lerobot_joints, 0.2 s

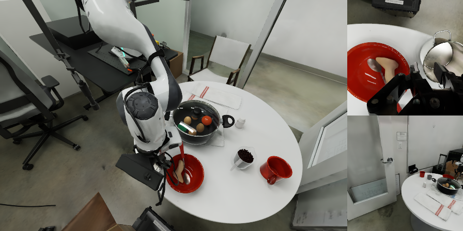R joints -45 73 14 -63 -17 134 -128, 600 -429 100, 0 0 -100, -99 -17 0, 30. Camera 775 -556 631, -40 53 -75, 79 61 1
{"j1.pos": -44.9, "j2.pos": 73.1, "j3.pos": 13.9, "j4.pos": -63.5, "j5.pos": -17.2, "j6.pos": 134.2, "j7.pos": -128.1, "grip.pos": 35}

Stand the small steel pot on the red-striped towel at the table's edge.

{"j1.pos": -44.8, "j2.pos": 73.2, "j3.pos": 13.9, "j4.pos": -63.4, "j5.pos": -17.2, "j6.pos": 134.2, "j7.pos": -128.0, "grip.pos": 36}
